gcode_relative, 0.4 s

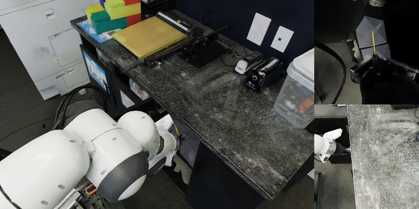R 699 164 -160, 58 22 -79, 81 -24 53, 6. Camera 275 -223 763, 39 52 -76, 80 -60 0

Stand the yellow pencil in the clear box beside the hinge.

G91 G1 X14.6 Y7.3 Z-0.8 A-8.5 B-4.3 C11.3 S0.1
